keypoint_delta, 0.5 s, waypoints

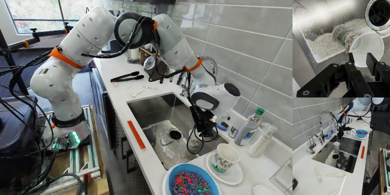R 338 597 565, -3 97 23, -8 -24 97, 28. Camera 774, 3 55 83, 100 -5 0

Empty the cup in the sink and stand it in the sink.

R505517502502499510503500501
